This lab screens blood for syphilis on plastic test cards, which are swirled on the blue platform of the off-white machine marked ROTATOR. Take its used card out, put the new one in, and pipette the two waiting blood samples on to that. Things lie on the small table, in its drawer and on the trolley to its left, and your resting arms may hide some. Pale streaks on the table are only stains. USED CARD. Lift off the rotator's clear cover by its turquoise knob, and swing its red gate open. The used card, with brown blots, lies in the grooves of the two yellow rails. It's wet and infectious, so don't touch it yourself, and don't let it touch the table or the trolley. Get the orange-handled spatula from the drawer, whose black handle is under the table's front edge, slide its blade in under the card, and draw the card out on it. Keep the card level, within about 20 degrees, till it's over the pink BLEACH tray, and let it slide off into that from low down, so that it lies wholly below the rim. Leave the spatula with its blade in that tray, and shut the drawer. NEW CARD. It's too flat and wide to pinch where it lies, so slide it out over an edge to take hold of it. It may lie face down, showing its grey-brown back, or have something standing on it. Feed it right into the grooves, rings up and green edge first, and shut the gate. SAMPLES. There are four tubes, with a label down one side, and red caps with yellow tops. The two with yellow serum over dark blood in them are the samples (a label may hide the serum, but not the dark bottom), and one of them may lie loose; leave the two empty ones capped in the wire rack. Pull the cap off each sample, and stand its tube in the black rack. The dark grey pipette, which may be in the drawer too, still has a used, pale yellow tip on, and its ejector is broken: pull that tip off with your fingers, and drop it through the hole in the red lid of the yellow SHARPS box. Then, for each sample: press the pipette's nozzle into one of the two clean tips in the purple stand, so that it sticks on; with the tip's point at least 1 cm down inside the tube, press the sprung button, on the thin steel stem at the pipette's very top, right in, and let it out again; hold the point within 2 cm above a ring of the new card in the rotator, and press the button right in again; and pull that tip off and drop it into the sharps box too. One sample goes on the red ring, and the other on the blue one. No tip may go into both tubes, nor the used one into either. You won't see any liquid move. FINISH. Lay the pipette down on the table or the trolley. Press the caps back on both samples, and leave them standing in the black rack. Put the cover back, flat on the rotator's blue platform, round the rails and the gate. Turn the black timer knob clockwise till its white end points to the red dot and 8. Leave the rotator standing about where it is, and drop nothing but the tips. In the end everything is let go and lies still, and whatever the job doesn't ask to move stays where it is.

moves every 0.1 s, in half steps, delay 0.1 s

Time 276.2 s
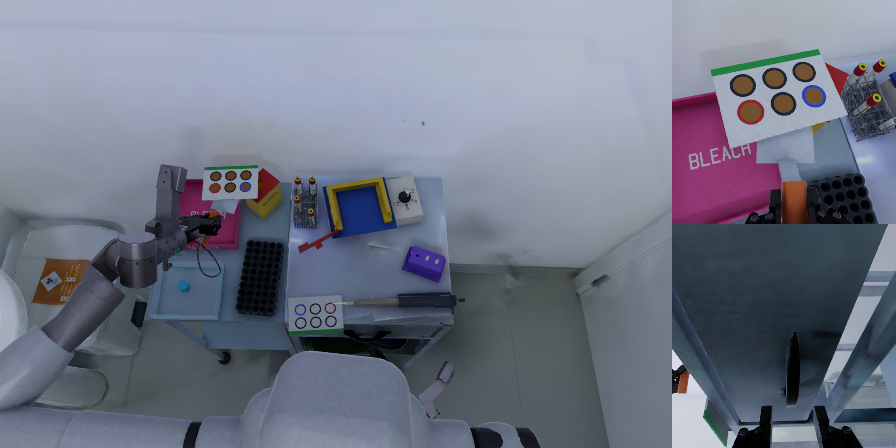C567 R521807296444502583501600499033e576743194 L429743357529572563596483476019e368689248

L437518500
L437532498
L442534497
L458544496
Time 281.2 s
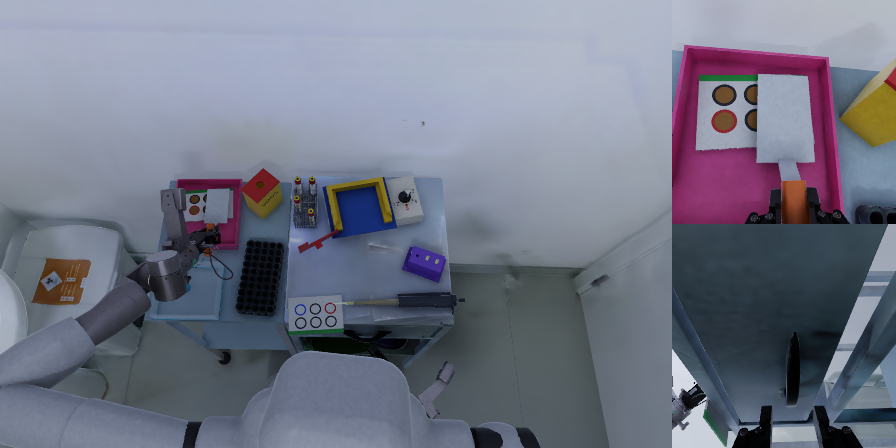C567 R521807296444502583501600499033e576743194 L423769361511572568598483503019e370691258

L504516503
L498516500
L498516500
L500516500
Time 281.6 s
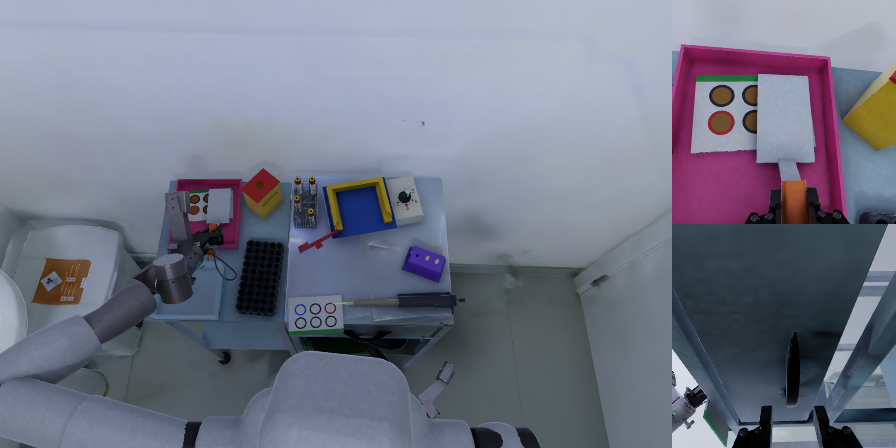C567 R521807296444502583501600499033e576743194 L423772362510571570599484503019e371691260

L500516500
L500510500
L500504500
hold
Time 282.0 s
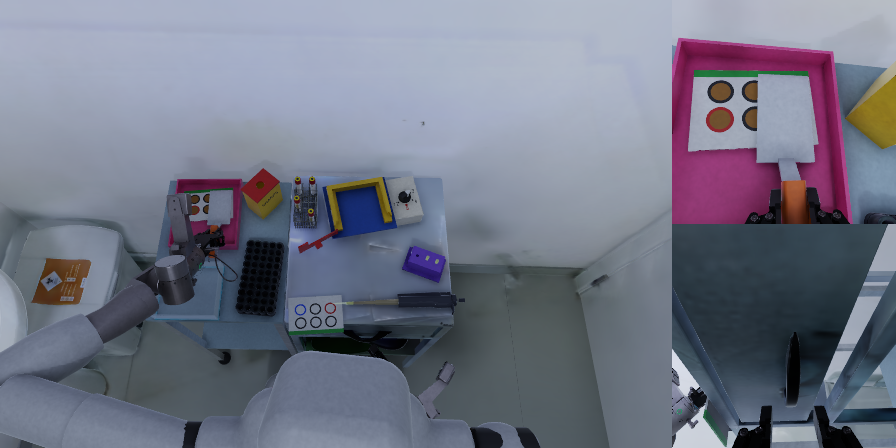C567 R521807296444502583501600499033e577742194 L423774362510571570599484503019e371692261

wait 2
R514476492500490498495 L500500500500500500514
R527450485502482498495 L500500500500500500513
R531446486502484498500 L500500500500500500511
R528446491500482498500
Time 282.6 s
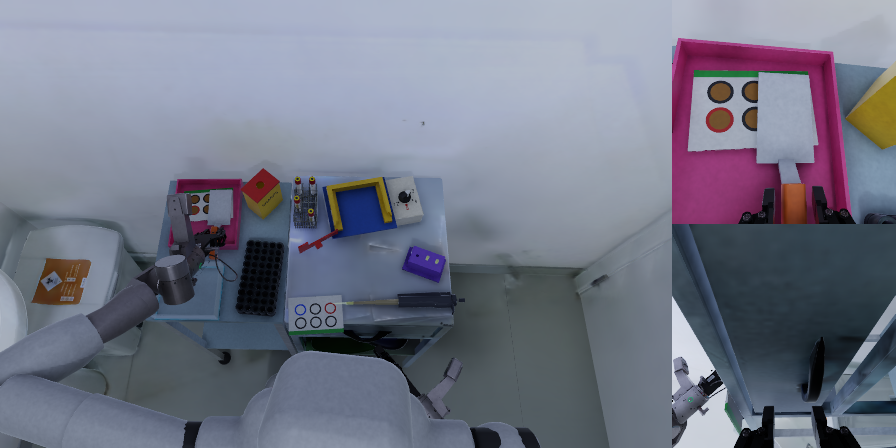C567 R524801295438501579501600500029e583739193 L423774362510571570599484503030e371692261

R529442495501480496500
R535436500503480496500
R521460498502486498500
R519462508503486496500
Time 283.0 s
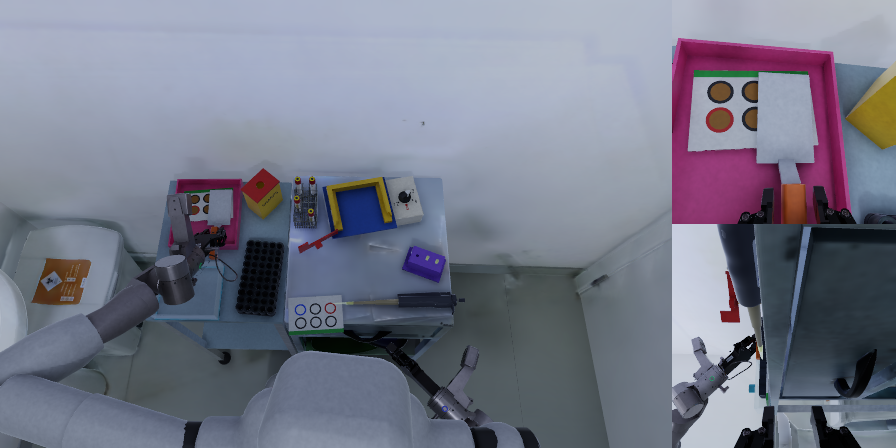C567 R530789294429501570503600501029e595731193 L423774362510571570599484503031e371692261

R523450517503482496500
R530438524505480495500e543474518
R518460514503488496500e523482508
R516446532503484494500 L500456490
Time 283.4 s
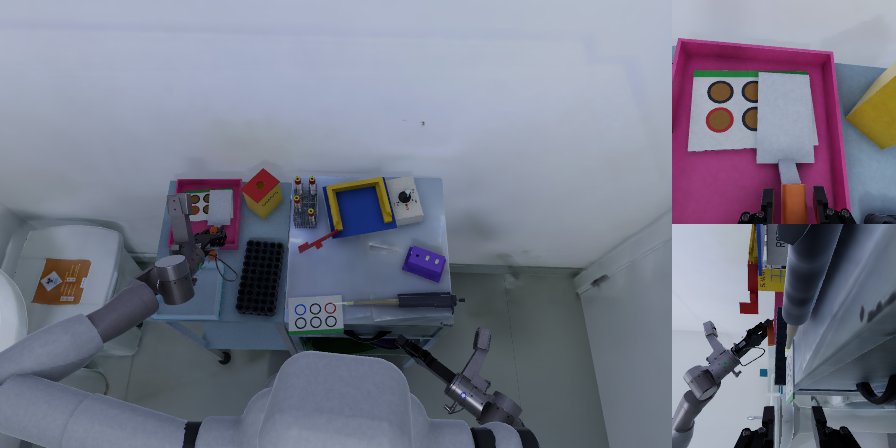C567 R535780297421501562504600504029e603726197 L423774362510571570599484503031e371692260

R517424550503474494500 L500412480
R508420563507474495500 L521422488508500489494
R496440554504478499500 L540460493510500480494
R490446551504480501500 L548486485506500477500
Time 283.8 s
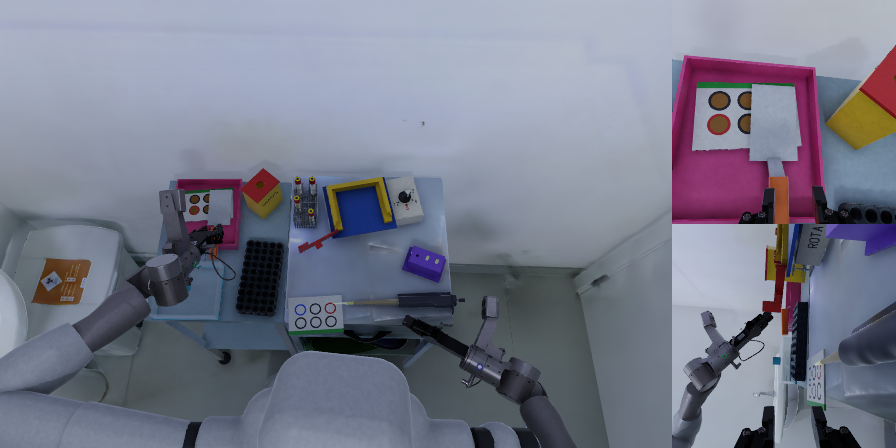C567 R537766306412502548506600505029e610724206 L426763359513569571598479503028e369690255

R495466536504488499500 L529494489505500487500
R489468537502486498500e506522546 L529500485505500487500
R479466545498480502500e506528566 L540500483506498481500
R479452559504480503500 L547504478504500478500
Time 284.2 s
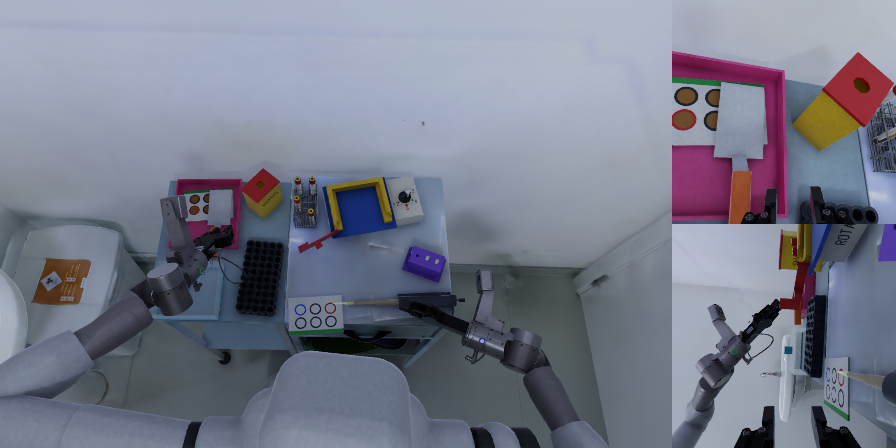C567 R534759314407502537504600505029e613727216 L433761357521563574594466502026e369691253

R486468540502486500500 L529504485503502486500
R482470541502486500500 L526504482503500486500
R475470548498480502500e505510593 L535500478506498481500
R470458561500476502500e500508610 L544502472504500476500
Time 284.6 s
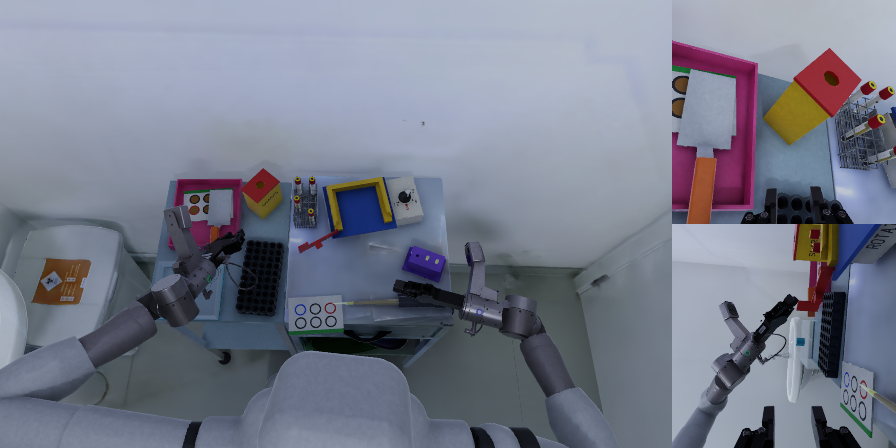C567 R530752322403500525502600505029e614732230 L441760354529557577589455500026e369691252

R482476543502484498500 L528504479503500486500
R479472547502486500500 L525506476503500486500
R470474549496478501500e477506599 L534502470504500478500
R468462563497476504500e488470626 L540506463504500476500
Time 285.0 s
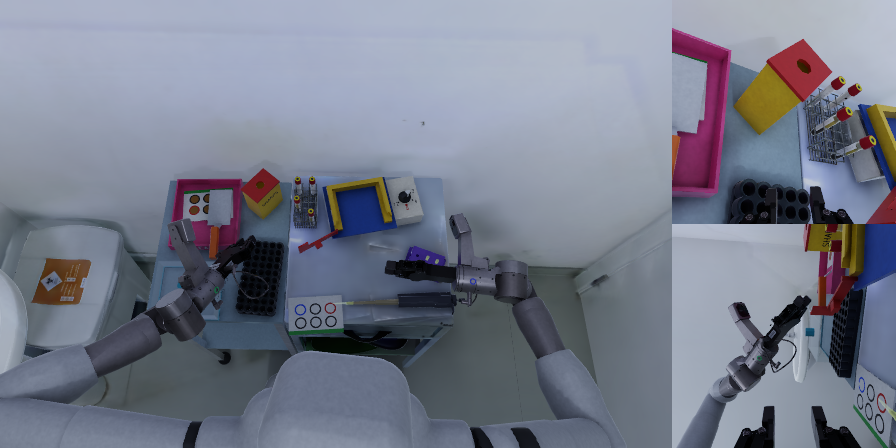C567 R525747331401501511501600503029e612733249 L448760350536549579582443498026e369692251

R469466565498474500500 L539506456503500476500
R471470566498474498500 L540508451503500476500
R474474564499476496500 L534508451503498476500
R485484538501486494500e480426584 L534514441501498476500
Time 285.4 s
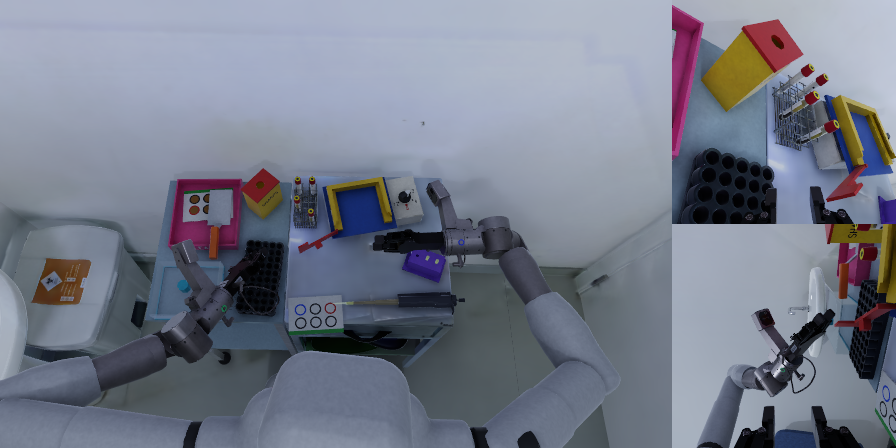C567 R519741342400497493497600500029e610723273 L456760342544538581571429495026e369693251

R495494515501496494500 L535514435501498474500
R501502504 L532516437500500478500
R504504503 L526518436498500479500
Re502476511 L525518431498498477500e502526498
